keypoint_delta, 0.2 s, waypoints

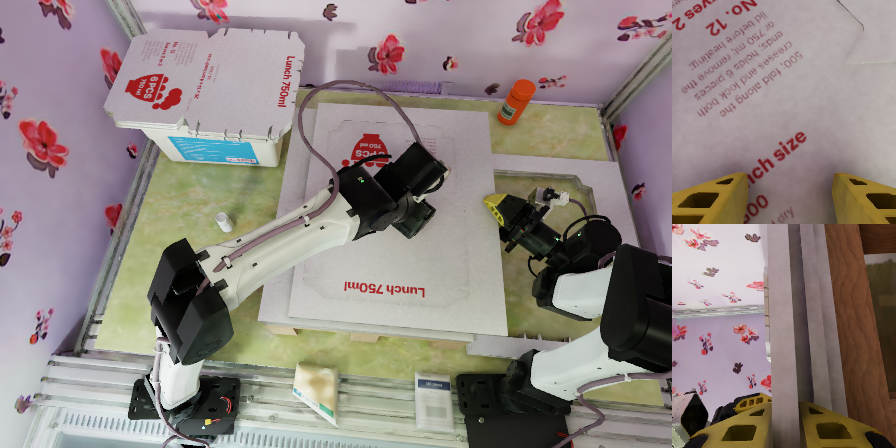R 280 659 344, -72 2 70, 0 100 -3, 9. L 129 643 330, 40 82 42, 71 1 -70, 41. Camera 803, -1 91 41, 100 2 0

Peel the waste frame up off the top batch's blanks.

R501459501500501498500483500 L504512502496503497504504492
